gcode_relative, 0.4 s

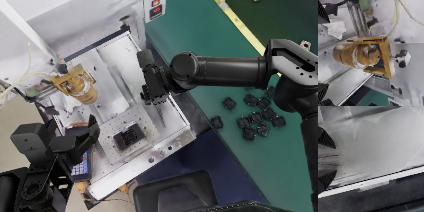R 431 -2 -8, 7 1 -100, 8 -100 0, 36. L 371 233 211, 80 -12 -59, -13 -99 2, 94. Camera 208 38 754, 25 -6 -97, -23 -97 0

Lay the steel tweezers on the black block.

T1 G91 G1 X1.1 Y0.0 Z-3.9 A-0.1 B-0.1 C0.0 S36.8
